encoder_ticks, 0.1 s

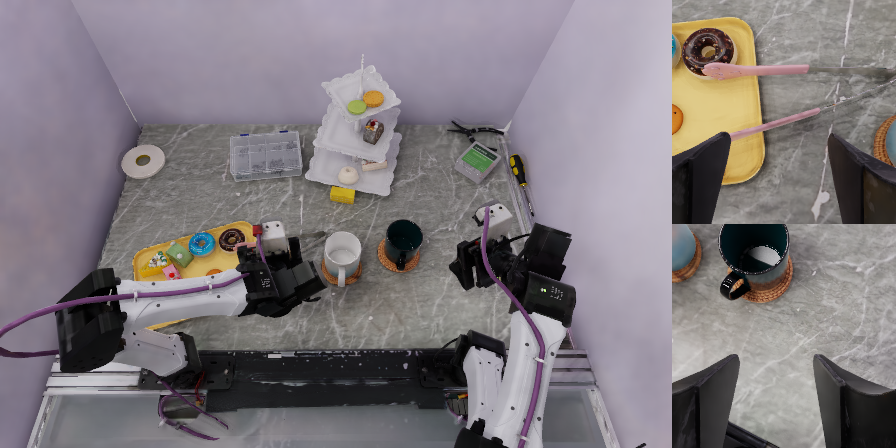R joints -22 36 48 -60 -37 -34, 181 -284 197, 72 36 -59, 45 -89 0, 59. L joints -67 77 47 -40 -61 -67, 220 123 124, 87 19 -45, 21 -98 -1, 73. Camera -183 4 944, 52 -3 -86, -1 -100 2
1795,2463,2597,1363,1625,1661,59,1286,2930,2586,1588,1352,1281,73

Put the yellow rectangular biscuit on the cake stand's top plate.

1795,2463,2597,1363,1625,1661,59,1232,2852,2500,1385,1312,1045,74
